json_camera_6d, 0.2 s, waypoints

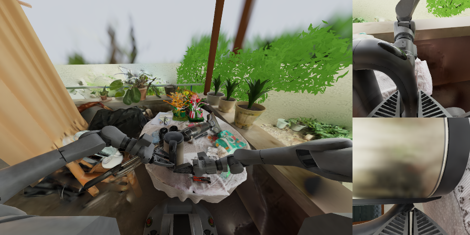R -6 320 601, -97 20 17, 26 84 47, 4. L -26 238 533, 87 45 21, -6 50 -87, 25. Base. Camera 625, 0 -87 -50
{"right": {"position": [-0.006, 0.320, 0.601], "rotation": [0.047, -0.497, 0.867, 0.256, 0.844, 0.471], "gripper": 0.004}, "left": {"position": [-0.026, 0.238, 0.533], "rotation": [0.495, -0.739, -0.457, -0.055, 0.498, -0.865], "gripper": 0.025}, "base": [0.000, 0.000, 0.000]}

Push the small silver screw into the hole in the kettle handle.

{"right": {"position": [-0.006, 0.326, 0.596], "rotation": [0.043, -0.491, 0.870, 0.263, 0.845, 0.465], "gripper": 0.000}, "left": {"position": [-0.026, 0.238, 0.533], "rotation": [0.493, -0.740, -0.457, -0.056, 0.497, -0.866], "gripper": 0.017}, "base": [0.000, 0.000, -0.001]}
